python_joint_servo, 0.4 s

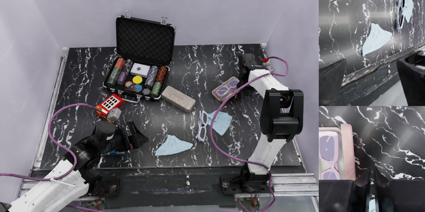R joints -2 106 74 -36 26 47, 399 -369 74, 32 -46 -83, -81 -59 2, 6. L joints -40 33 24 -26 5 -49, 153 124 133, 58 -58 -57, -12 -75 65, 86. Camera -180 29 965, 50 1 -86, -2 -100 -2
right.servo_j([-0.027, 1.858, 1.297, -0.630, 0.455, 0.819])
right.gripper.move(0.006)
left.servo_j([-0.698, 0.572, 0.415, -0.456, 0.084, -0.861])
left.gripper.move(0.086)

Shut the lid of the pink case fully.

right.servo_j([0.002, 1.909, 1.373, -0.665, 0.468, 0.845])
right.gripper.move(0.005)
left.gripper.move(0.087)
